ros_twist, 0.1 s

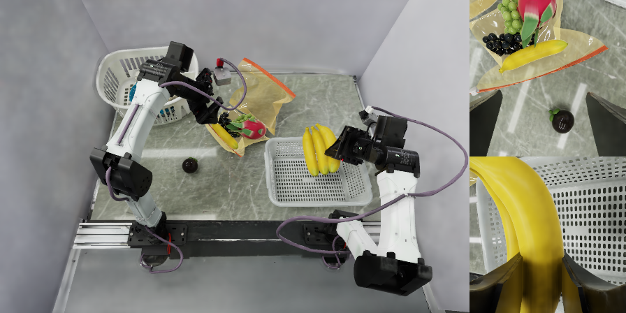R 215 -273 217, 65 28 -71, -5 -91 -41, 31. L 339 113 274, 23 -65 -72, -94 -34 1, 86. Camera -173 44 923, 47 -1 -88, 0 -100 1

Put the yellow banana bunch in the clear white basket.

right_twist: {linear: {x: -0.013, y: -0.046, z: -0.091}, angular: {x: 0.01, y: 0.07, z: -0.02}}
right_gripper: {position: 0.000}
left_twist: {linear: {x: 0.032, y: -0.079, z: -0.019}, angular: {x: 0.00, y: 0.00, z: 0.00}}
left_gripper: {position: 0.087}
